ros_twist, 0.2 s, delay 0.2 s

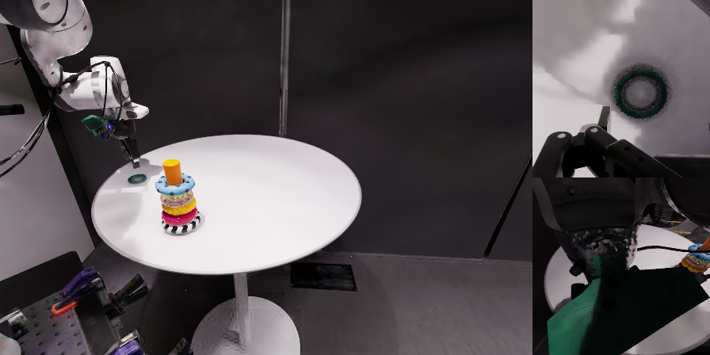R 446 472 62, 0 0 -100, 5 100 0, 88. Camera 185 -482 482, 61 63 -48, 72 -69 0

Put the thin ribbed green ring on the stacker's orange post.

twist: {linear: {x: 0.002, y: -0.027, z: -0.072}, angular: {x: 0.00, y: 0.00, z: 0.00}}
gripper: {position: 0.088}
